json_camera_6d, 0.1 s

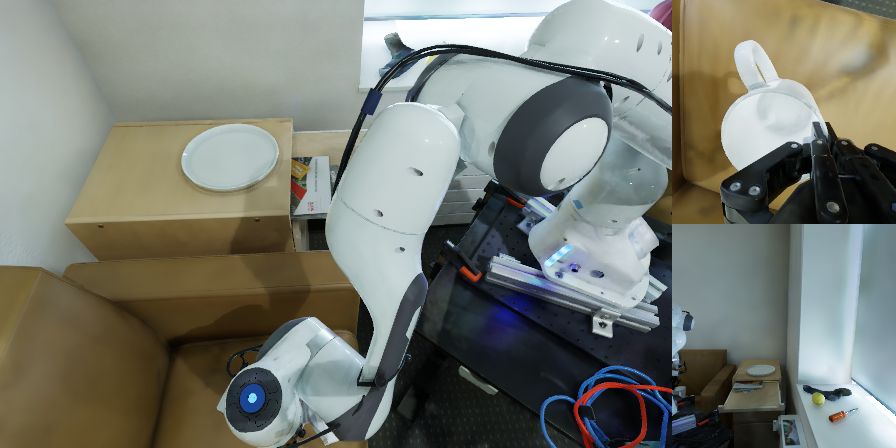R -91 397 714, 2 56 83, 28 79 -55, 6. Camera 761, 0 -60 -80
{"arm": {"position": [-0.091, 0.397, 0.714], "rotation": [0.959, -0.242, 0.148, 0.283, 0.789, -0.545], "gripper": 0.006}}

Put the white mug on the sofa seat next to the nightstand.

{"arm": {"position": [-0.114, 0.426, 0.749], "rotation": [0.959, -0.227, 0.168, 0.282, 0.797, -0.533], "gripper": 0.000}}
